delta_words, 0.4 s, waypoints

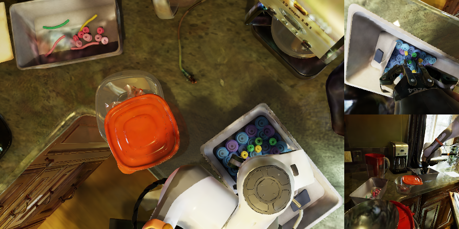R 43 963 -77, 1 100 -1, -89 1 45, 29. Camera 999, -15 99 5, 99 16 0

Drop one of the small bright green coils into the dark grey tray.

R right 1 down 10 away 5 tipleft 1 close 29
